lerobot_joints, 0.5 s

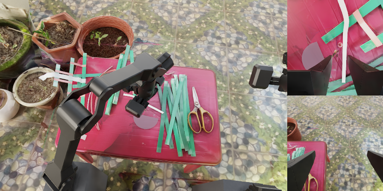R joints 1 71 73 -45 0 1, 351 -306 273, 73 2 -68, 0 -100 -2, 86. L joints -37 122 95 -65 0 -102, 316 68 44, -3 1 -100, 90 -43 -3, 26. Camera -23 53 794, 44 3 -90, 11 -99 2
{"right_j1.pos": 0.6, "right_j2.pos": 70.8, "right_j3.pos": 73.3, "right_j4.pos": -45.5, "right_j5.pos": -0.4, "right_j6.pos": 1.0, "right_grip.pos": 100, "left_j1.pos": -36.8, "left_j2.pos": 121.8, "left_j3.pos": 94.9, "left_j4.pos": -64.9, "left_j5.pos": 0.5, "left_j6.pos": -101.6, "left_grip.pos": 30}

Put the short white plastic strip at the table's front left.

{"right_j1.pos": 0.6, "right_j2.pos": 70.8, "right_j3.pos": 73.3, "right_j4.pos": -45.5, "right_j5.pos": -0.4, "right_j6.pos": 1.0, "right_grip.pos": 100, "left_j1.pos": -36.7, "left_j2.pos": 123.2, "left_j3.pos": 95.3, "left_j4.pos": -63.6, "left_j5.pos": 0.8, "left_j6.pos": -101.5, "left_grip.pos": 32}
